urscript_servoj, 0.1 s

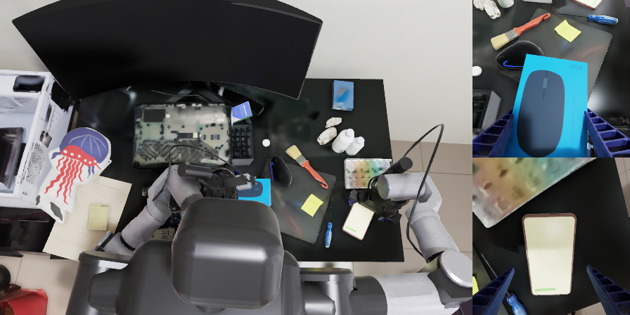R joints -17 -76 29 -87 -78 69 -56, 273 -472 43, 1 -1 -100, -44 -90 0, 103. L joints -17 17 -29 -116 41 77 125, 297 -62 102, 16 -67 -72, -98 -19 -4, 88. Camera 37 -34 1210, 32 1 -95, 6 -100 1
servoj([-0.3014, -1.3347, 0.5101, -1.5124, -1.3686, 1.2035, -0.9693]) # right
rq_move(2) # right
servoj([-0.3044, 0.3008, -0.5119, -2.0307, 0.7177, 1.3355, 2.1737]) # left
rq_move(37) # left

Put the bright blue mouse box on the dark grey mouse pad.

rq_move(0) # right
servoj([-0.4017, 0.2922, -0.6127, -1.9336, 0.7531, 1.2710, 2.1840]) # left
rq_move(138) # left
